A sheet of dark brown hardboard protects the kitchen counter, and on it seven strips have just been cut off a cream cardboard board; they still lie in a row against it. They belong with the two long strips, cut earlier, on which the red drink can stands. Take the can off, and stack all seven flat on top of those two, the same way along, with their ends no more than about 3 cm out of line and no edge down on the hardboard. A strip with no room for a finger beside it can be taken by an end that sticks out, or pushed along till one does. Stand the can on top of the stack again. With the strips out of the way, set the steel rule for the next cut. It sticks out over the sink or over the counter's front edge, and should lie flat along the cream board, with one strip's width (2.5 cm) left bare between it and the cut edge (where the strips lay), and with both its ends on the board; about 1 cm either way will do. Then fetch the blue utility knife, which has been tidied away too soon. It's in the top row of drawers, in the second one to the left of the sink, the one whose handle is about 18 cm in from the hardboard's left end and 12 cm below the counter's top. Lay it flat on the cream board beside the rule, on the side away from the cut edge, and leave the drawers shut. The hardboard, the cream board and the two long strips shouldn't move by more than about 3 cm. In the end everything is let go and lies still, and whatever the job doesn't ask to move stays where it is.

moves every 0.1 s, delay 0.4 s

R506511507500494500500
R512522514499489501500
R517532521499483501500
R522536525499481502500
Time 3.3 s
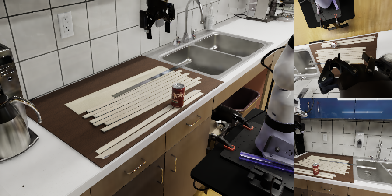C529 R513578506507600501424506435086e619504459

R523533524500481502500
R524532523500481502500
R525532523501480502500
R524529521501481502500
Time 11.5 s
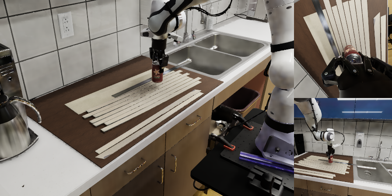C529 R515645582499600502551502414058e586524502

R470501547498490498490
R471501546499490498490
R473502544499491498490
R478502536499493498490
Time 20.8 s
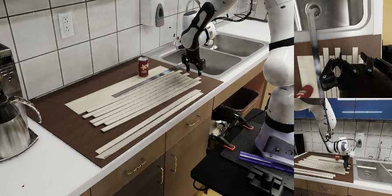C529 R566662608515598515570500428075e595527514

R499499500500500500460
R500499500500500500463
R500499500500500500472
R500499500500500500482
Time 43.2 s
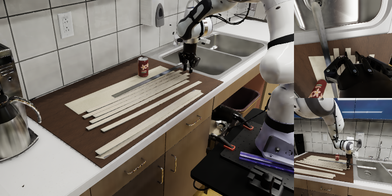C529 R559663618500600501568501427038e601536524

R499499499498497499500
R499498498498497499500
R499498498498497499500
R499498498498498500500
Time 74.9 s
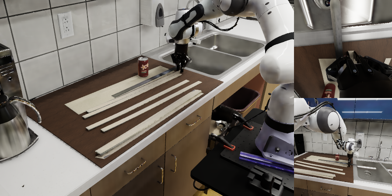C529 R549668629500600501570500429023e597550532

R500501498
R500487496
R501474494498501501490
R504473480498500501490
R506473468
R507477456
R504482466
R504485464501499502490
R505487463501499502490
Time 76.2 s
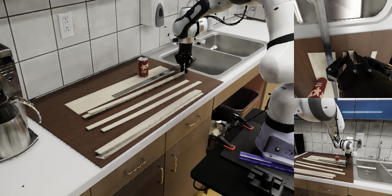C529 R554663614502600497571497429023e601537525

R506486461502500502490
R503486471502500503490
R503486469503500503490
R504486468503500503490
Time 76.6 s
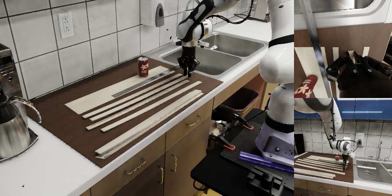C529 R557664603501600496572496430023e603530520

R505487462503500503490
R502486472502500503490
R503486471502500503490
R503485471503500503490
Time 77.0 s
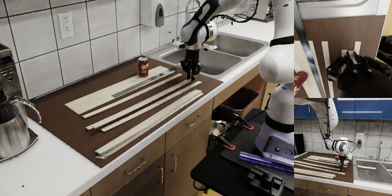C529 R560664592502600496572496431023e604524514

R503486470503500503490
R501486475503500503490
R499487480503501503490
R498487485503501503490
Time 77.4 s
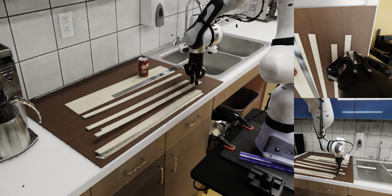C529 R563664580502600496573496432023e606519508

R497488489503501503490
R496489492503501503490
R494489497503501503490
R493491502503501503490
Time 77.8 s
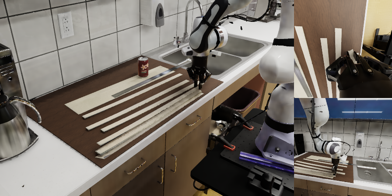C529 R566663568502600496574496433023e608515502

R492493505503501503490
R491494507502501503490
R490496509502501503490
R489498511503501503490
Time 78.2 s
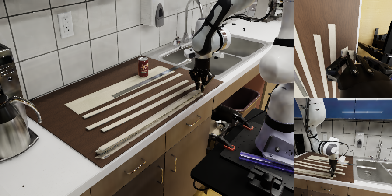C529 R568664564502600496574496433023e608513499

R489499512503501503490
R489498513503501503490
R488497513502501503490
R488496514502501503490
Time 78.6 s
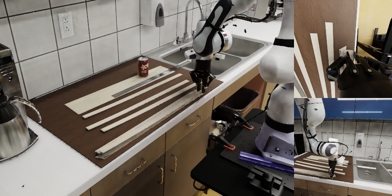C529 R569665562502600496574496433023e608513498

R488496514502501503490
R488496514502501503490
R489497513
R491498511
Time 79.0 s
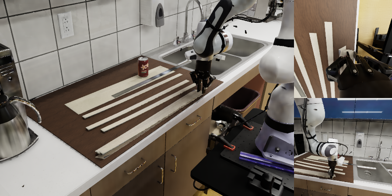C529 R569665561502600497574496433023e608513498

R494499507
R497500504
hold
hold
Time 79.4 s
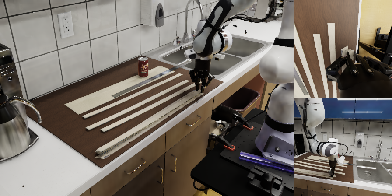C529 R567664564500600498573499432023e608513499

hold
hold
hold
hold
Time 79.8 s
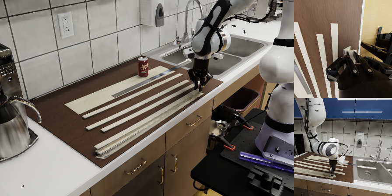C529 R565664565499600499573500432023e608514500

hold
hold
hold
hold
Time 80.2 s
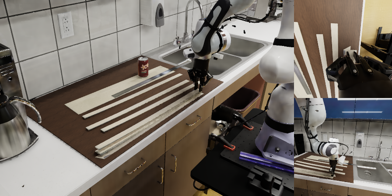C529 R566664565499600499573500432023e608514500

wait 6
R501499499500500499514
R501499499500500500514
R500499499500500500514
R500499499500500500509
hold
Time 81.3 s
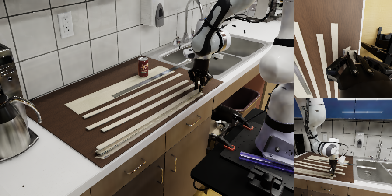C529 R566664565499600498574500432023e608514500

hold
hold
hold
hold
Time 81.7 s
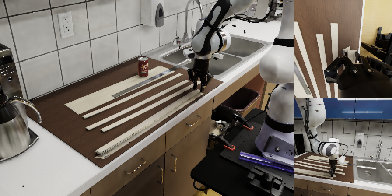C529 R566664565499600498574500432038e608514499

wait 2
R497491501
R494482503501501499500
R482483509501502499500
R473487515501503499500
R467494517501504499500
R472500515500503499500
R476508514500503499500
R479513514500503499500
R481515514500503498500
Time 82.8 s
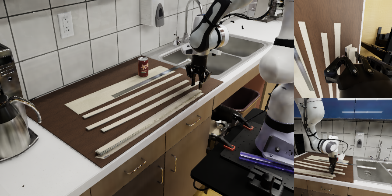C529 R562659566499600499573500432038e608513497

R482515514500502498500
R484514514501502498500
R486513514501502498500
R488513514501502498500
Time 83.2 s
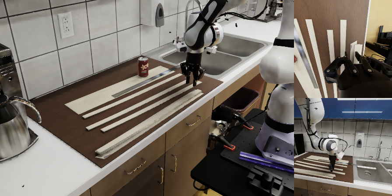C529 R555658568498600499572500430038e606514499

R489513514501502498500
R490512514501502497500
R492511512501502497500
R494510511501501497500
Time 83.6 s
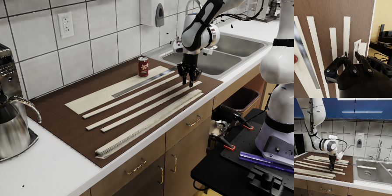C529 R552660569498600499571500430038e604515501

R496509510501501497500
R498509510501501497500
R498508510501501497500
R499508510501501498500
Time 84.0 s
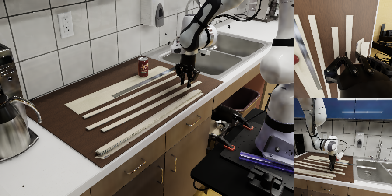C529 R550661570498600499571500429038e603517503

R498508508
R498506506
R499504503
hold
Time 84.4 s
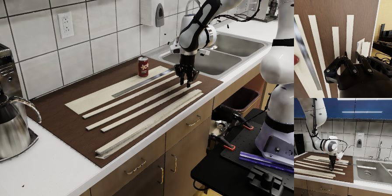C529 R549661571499600499571500429038e603517504

hold
R500498500
R500498499
R501498499
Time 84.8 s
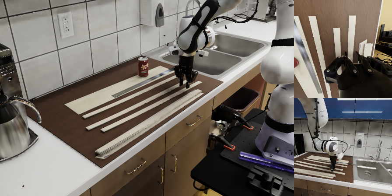C529 R549663573500600499570499429038e602519506

R501498499
R501498499
R501498499
R501498499
R501498499
R501498499
R501498499
R501499498
R501500498
R501500498
R501500498
hold
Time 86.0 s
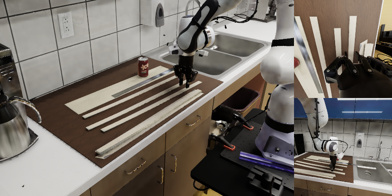C529 R549663574500600499570500429038e602519506

hold
hold
hold
hold
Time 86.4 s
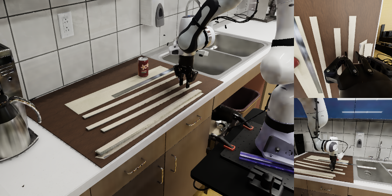C529 R549663573500600499570499429038e602519506

R500505500
R500508499
R500511499501501500500
R499513501
R499513502
R498514503
R498515504
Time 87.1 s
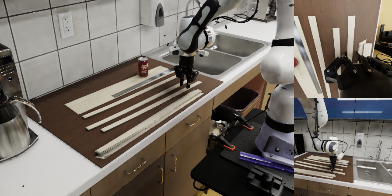C529 R550663572501600499570499429038e602519506

R497513505
R497511505
R497509505
R496508505
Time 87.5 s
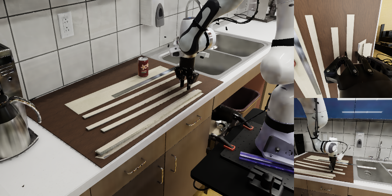C529 R550665571500600499570499428038e602519506

R496508505
R497507504
R497505504
R498503504
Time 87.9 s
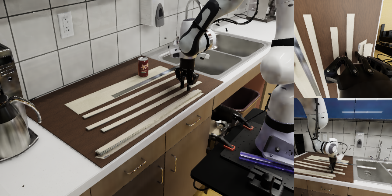C529 R550666572500600499570499428038e601520507

R498501504
R499501503
R499501502
hold
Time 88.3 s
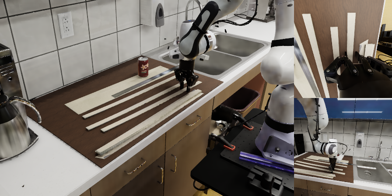C529 R550668572500600500570500428038e601520507

hold
hold
hold
R500501499499500500461
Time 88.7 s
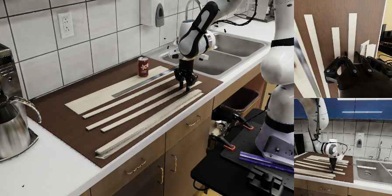C529 R549668573500600500569500428038e600521508

R500500499499500500461
R500500499499500500464
R502498497499500500473
R502484496499500500476
R502470495498500500476
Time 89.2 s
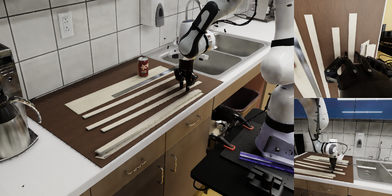C529 R549668573500600500569500428031e600521508

R500469480498499500476
R499470463
R498474448498498501490
R500481438498498500490
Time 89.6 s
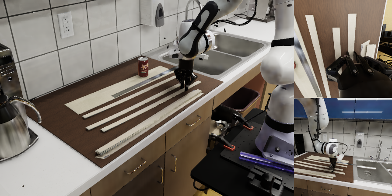C529 R549667574500600501569501428023e601520507

R502485436498498500490
R502487440
R504488452500499501490
R505489460
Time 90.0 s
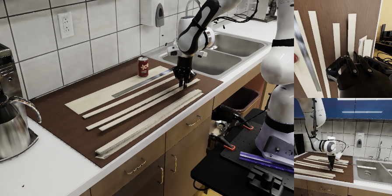C529 R546662566500600500571500430023e601517502

R505490466
R505491469500500502490
R504491472
R505491477
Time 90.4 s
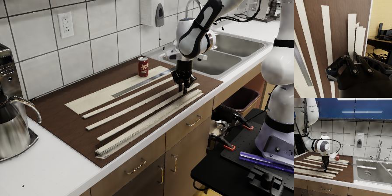C529 R545661554501600499573499432023e602514496

R505493482
R505496484
R505497486
R505499487
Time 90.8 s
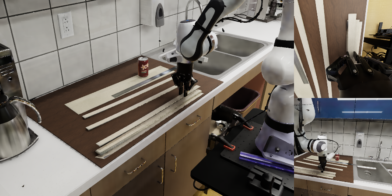C529 R544661547501600499574499433023e602512493

R505501489
R505502490
R504501491
R504500492
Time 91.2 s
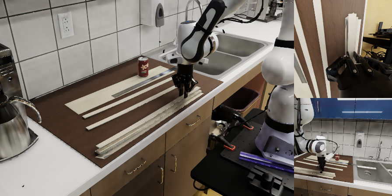C529 R545662545500600499574499433023e602512492

R504498493
R504497494
R504497494
R504497494
